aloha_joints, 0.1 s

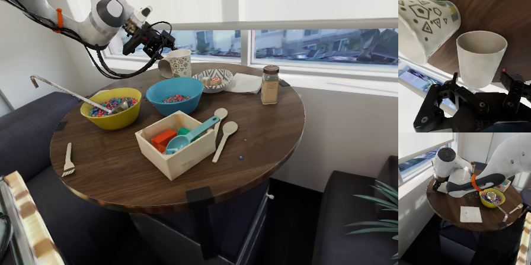R joints 54 44 -44 -93 -5 152 8, 773 181 61, 52 -31 -79, -21 85 -48, 88. Camera 227 -583 354, 51 62 -60, 71 -70 -11
[0.936, 0.771, -0.764, -1.618, -0.083, 2.649, 0.148, 1.00]

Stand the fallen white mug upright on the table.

[0.911, 0.769, -0.741, -1.634, -0.079, 2.676, 0.117, 1.00]
